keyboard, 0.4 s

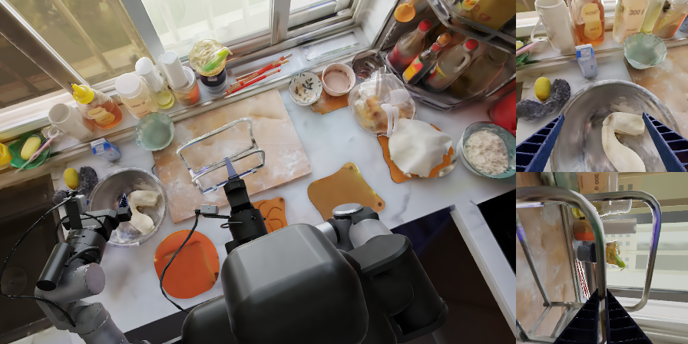R -85 865 246, -38 18 91, -5 -98 18, 9. L -424 901 147, -10 60 79, 99 -2 15, 103. Camera 1065, 0 97 24, 100 0 0

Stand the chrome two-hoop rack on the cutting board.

R> a3 f5 s4 e2 x9
